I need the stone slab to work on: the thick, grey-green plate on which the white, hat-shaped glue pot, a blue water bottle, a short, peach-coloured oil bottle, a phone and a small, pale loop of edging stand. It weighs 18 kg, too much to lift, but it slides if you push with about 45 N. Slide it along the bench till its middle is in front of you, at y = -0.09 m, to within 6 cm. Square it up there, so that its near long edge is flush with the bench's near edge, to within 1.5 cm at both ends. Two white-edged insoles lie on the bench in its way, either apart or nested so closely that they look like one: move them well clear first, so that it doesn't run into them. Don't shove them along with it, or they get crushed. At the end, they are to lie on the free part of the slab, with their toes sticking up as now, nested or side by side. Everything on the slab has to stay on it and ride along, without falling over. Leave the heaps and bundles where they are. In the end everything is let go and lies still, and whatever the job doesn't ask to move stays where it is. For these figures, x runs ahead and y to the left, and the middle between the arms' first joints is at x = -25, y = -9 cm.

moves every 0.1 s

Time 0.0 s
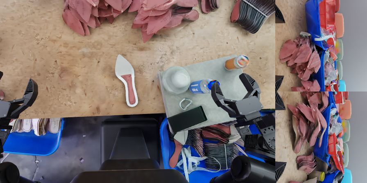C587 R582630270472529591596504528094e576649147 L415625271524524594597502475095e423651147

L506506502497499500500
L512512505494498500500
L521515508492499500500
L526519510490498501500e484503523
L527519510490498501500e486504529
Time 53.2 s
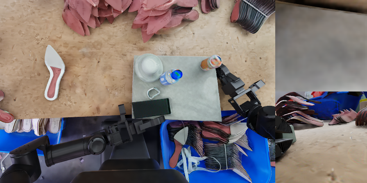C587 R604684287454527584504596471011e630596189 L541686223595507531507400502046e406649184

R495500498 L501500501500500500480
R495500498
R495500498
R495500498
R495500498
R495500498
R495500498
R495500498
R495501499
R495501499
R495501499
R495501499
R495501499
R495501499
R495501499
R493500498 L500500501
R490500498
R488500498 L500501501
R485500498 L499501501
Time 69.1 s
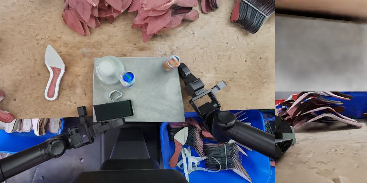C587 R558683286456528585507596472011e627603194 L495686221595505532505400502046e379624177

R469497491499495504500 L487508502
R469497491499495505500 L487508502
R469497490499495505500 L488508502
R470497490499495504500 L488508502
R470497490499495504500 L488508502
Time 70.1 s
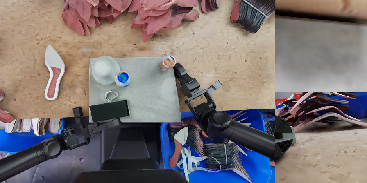C587 R553683286456529585507596471011e626605195 L490686221594505533504400502045e377621176

R470497490499495505500 L488508501
R470497490499495504500 L487508501
R470497490499495504500 L487508502
R470497490499495504500e497510500 L488508502
R471497490500495504500e497509500 L489508502
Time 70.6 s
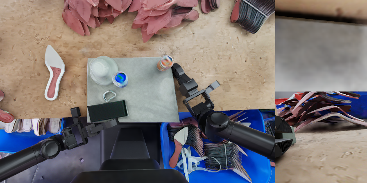C587 R551683286456529585507596471011e626606196 L488686220594505533504400502045e377620176

R472497490499495505500 L489508502
R472497490499495505500 L490508502
R473497490499495505500 L491508502
R478498492499495504500 L493507501
R481499492499495504500 L494506501
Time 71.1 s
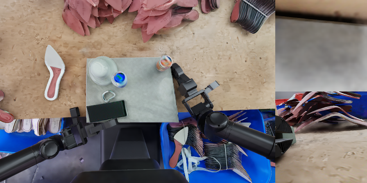C587 R550683286455528585507596472011e625607196 L487686220594505533504400502045e376619176

R483499493499495504500 L495506501
R484499493499496504500 L495506501
R486500493499496504500 L496505500
R488500494499496503500 L497505500
R490501495499497502500 L497505500
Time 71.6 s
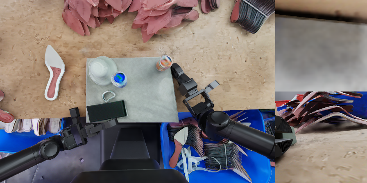C587 R550683286453527584505596472011e626607196 L487686220594505533505400502046e376619176

R492501495499497502500 L498504499
R492501495499497502500 L498504499
R492501496499498502500 L498504499
R492501496 L498504499
R492501496 L498504499
R492501496 L498504499
R492501496 L498504499
R492501496 L498504500
R492501496 L498504499
R492501496 L498504499
R492501496 L498504500
R492501496 L498504499
R492501496 L498504499
R492501496 L498504499
R492501496 L498504499
R495500495500496501500 L498503500
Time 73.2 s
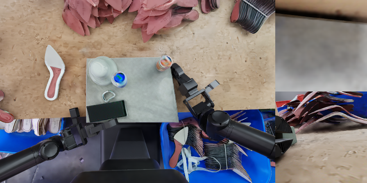C587 R550683286452527583505596472011e626606195 L487686220594506534505400502046e376619176

R498500495500495502500 L498503500
R506498493501493502500 L499503499499499501514
R513497492502492501500 L499502499
R517499483503492500500 L499501498500499501514
R521501475503492499500 L500497496500499499507
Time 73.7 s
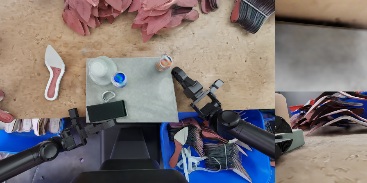C587 R552681279439522576505597477011e628602192 L486688220593509535508400502059e376618175

R519505468502493498500 L501494492500500498505
R515505467502495498500 L502493491
R511505467501496499500 L502493492
R510504467501495499500 L502493491500499498500
R510504465501494499500 L501493490
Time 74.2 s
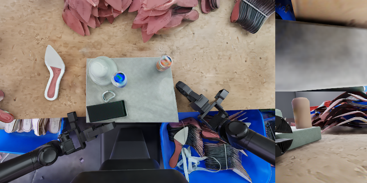C587 R556681262430519569508598482011e630597185 L485687216593509536508400502063e375617174

R511504467501495499500 L502493489
R511504467501496499500 L502493491
R511504466501495499500 L502493491
R510504467501495500500 L502493492
R512504467501495499500 L502493495500499498484
